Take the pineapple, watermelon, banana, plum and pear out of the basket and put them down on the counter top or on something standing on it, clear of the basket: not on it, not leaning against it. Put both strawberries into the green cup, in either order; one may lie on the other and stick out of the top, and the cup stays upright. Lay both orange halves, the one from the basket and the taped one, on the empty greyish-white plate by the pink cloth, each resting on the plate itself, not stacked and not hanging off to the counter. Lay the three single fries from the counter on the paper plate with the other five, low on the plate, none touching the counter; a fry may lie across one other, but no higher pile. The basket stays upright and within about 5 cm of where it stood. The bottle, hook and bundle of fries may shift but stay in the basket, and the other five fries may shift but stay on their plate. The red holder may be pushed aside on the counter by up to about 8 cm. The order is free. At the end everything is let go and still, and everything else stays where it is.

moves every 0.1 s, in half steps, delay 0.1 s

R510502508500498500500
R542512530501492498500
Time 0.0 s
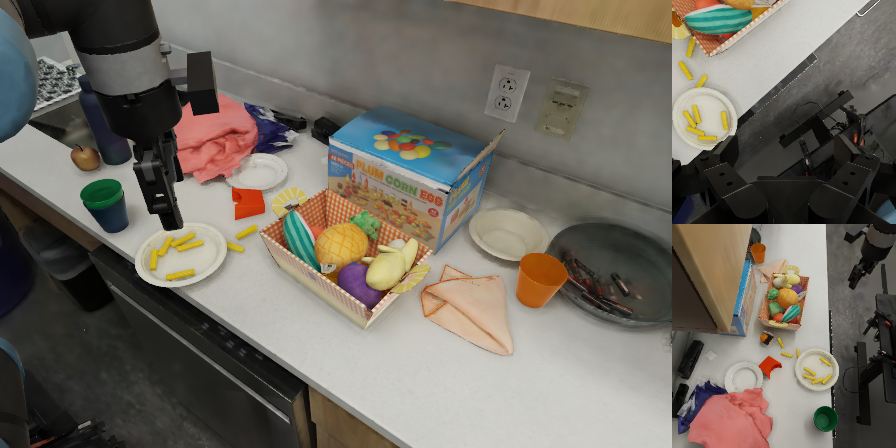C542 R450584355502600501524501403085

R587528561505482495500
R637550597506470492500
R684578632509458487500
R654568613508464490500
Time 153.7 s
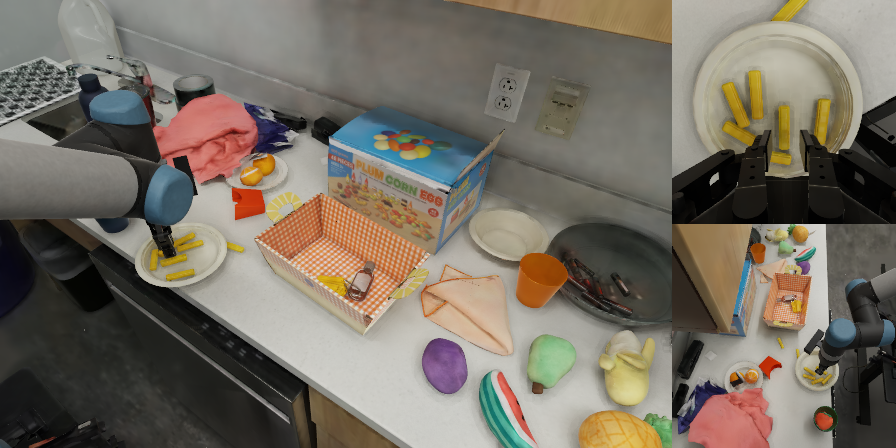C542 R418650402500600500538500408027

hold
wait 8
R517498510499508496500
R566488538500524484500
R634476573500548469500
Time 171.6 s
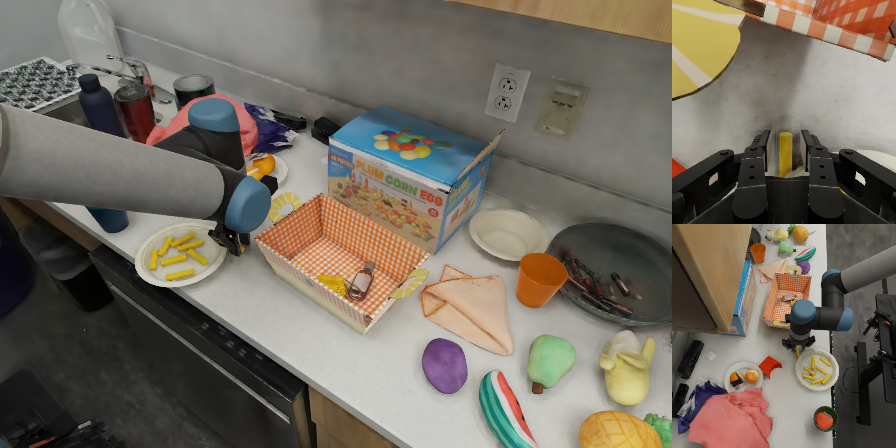C542 R450658410500600499459499409028

R500504500500500500473
R500502500500500500473
R500502500500500500473
hold
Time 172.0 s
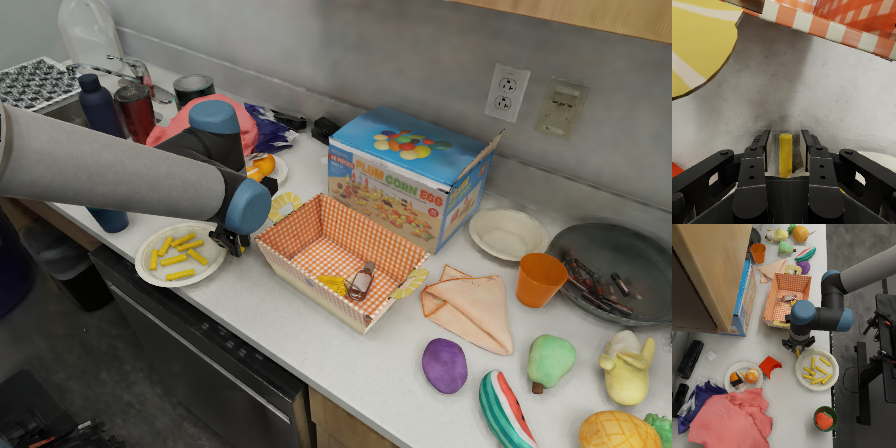C542 R450659410500600499459499409016

R500500500500500500484
R500500500500500500488
R500500500500500500488
R500500500500500500488
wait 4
R500496500
R500494500
R504492507
R510492514
R514492521
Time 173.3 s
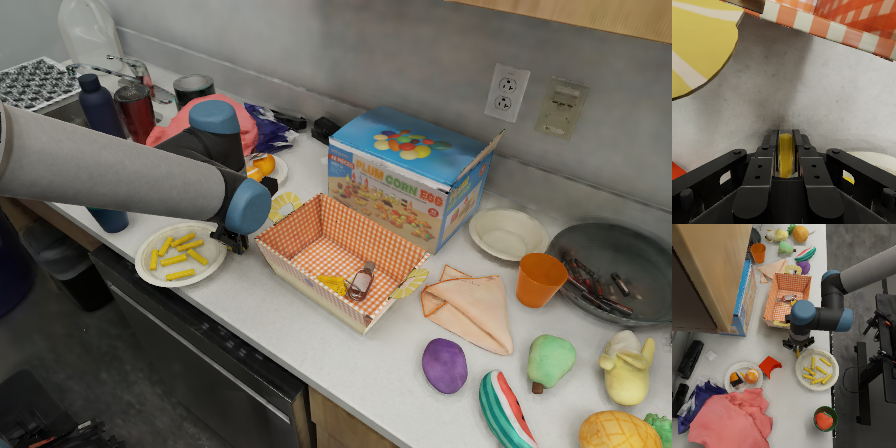C542 R450659411500600499459500409012

R520494526
R517488524
R517484522
R511460516
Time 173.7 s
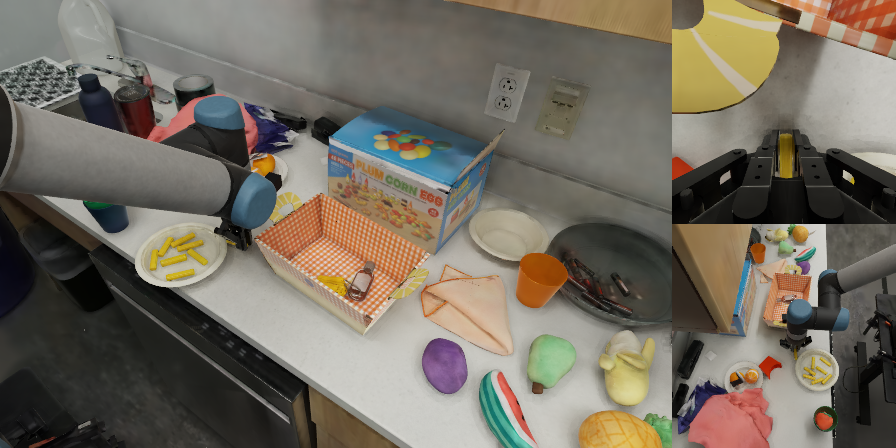C542 R452658413500600500459500409012

R507440510
R504428507
R503422503
R503436503
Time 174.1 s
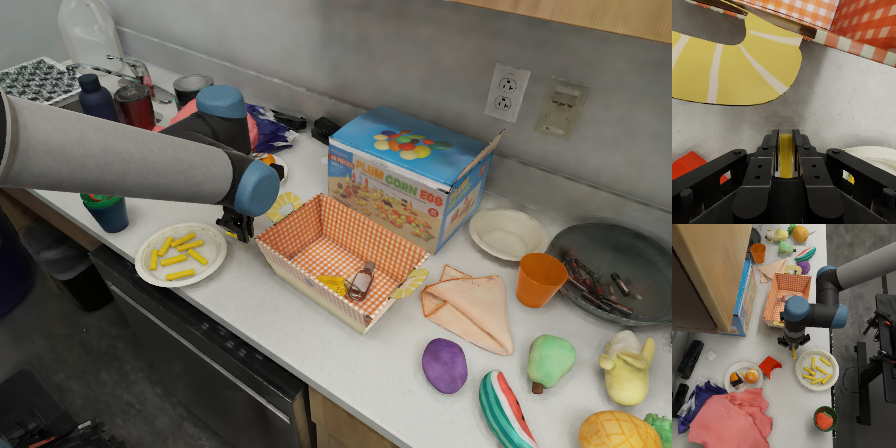C542 R453652414500600499459499409012

R501454502
R501470502
R501480502
R501484502
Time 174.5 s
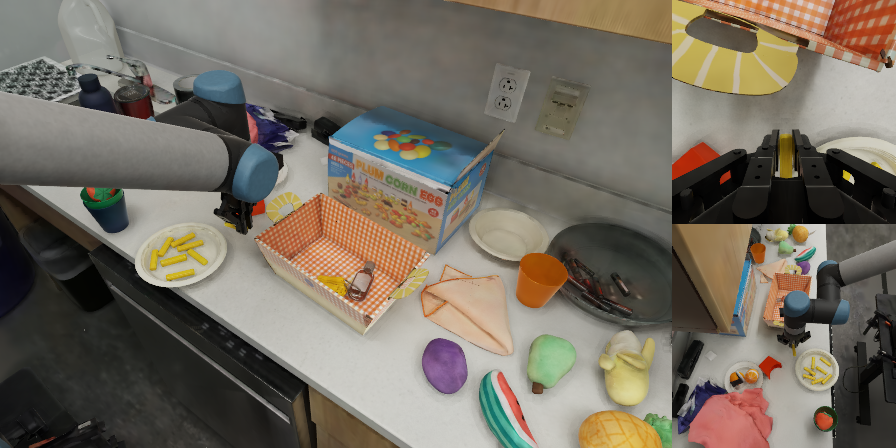C542 R453648414500600499459499409012

R502488501
R502490501
R501492502
R501496502
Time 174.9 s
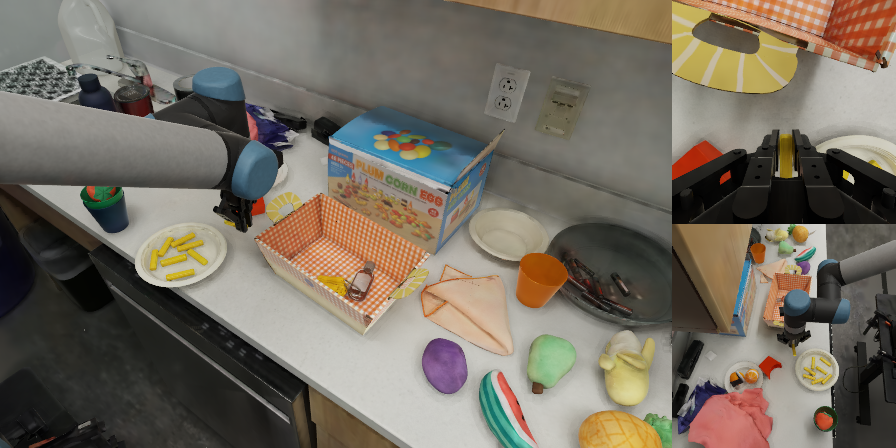C542 R453647415500600499459499409012

hold
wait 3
R493502496500494500490
R473504487500480500490
R446506471500458500490
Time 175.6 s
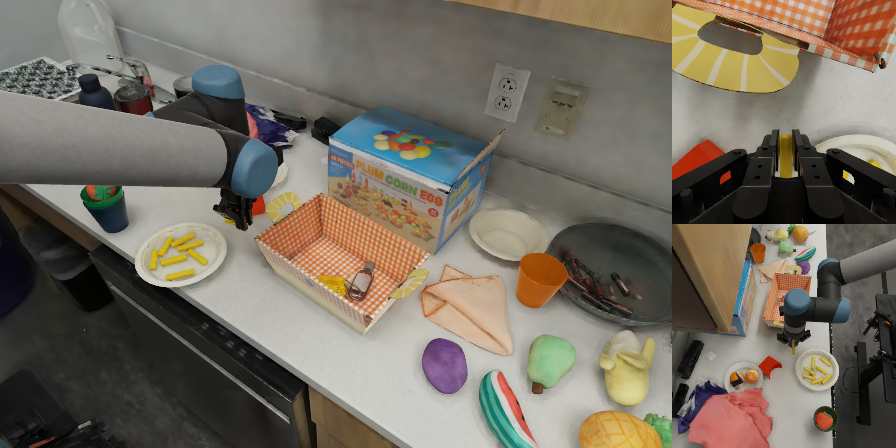C542 R453646415500600500460500408012

R415508455500436500490
R392512441500418500490
R379514430500406500490
R377516424500402500490
